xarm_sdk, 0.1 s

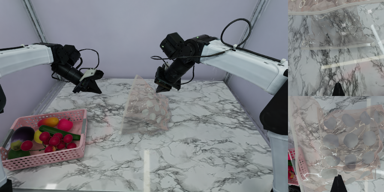R 386 -62 205, 26 42 -87, -7 -89 -45, 0. L 408 199 172, 2 -71 -71, -97 14 -17, 0. Camera -89 2 574, 76 -1 -65, 0 -100 2
right.set_servo_cartesian([385.6, -61.9, 204.8, -153.0, -11.7, -10.1])
right.set_gripper_position(0)
left.set_servo_cartesian([407.8, 199.1, 172.3, -166.3, -43.4, -107.8])
left.set_gripper_position(0)

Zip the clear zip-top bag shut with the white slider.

right.set_servo_cartesian([388.4, -36.6, 170.8, -153.8, -12.8, -8.4])
left.set_servo_cartesian([389.0, 192.1, 162.3, -166.5, -43.5, -105.0])
